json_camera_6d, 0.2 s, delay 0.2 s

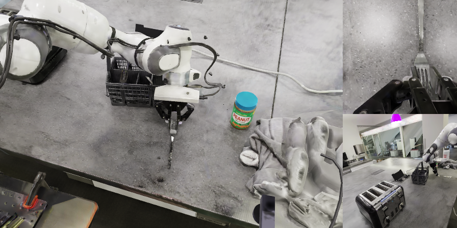R 8 42 1059, -4 87 49, -100 -8 6, 22. Camera 853, 0 -65 -76
{"arm": {"position": [0.008, 0.042, 1.059], "rotation": [-0.091, 0.483, -0.871, -0.995, -0.077, 0.061], "gripper": 0.022}}

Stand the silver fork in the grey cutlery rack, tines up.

{"arm": {"position": [0.012, 0.032, 1.038], "rotation": [-0.090, 0.496, -0.864, -0.995, -0.079, 0.058], "gripper": 0.000}}
